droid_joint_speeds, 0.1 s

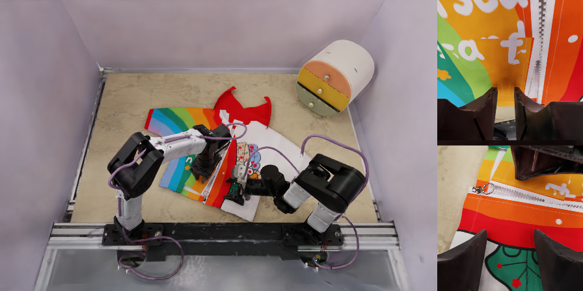R joints 47 98 10 67 -31 -12, 160 -17 37, 17 93 -32, 98 -18 1, 57. L joints -47 110 72 -53 -1 -17, 203 77 31, -1 1 -100, -50 -87 -1, 22. Camera -148 16 971, 46 0 -89, 0 -100 0

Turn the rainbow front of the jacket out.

[0.01, 0.04, -0.01, 0.07, 0.00, 0.01, 0.37, 0.00, 0.00, 0.00, 0.00, 0.00, 0.00, 0.75]
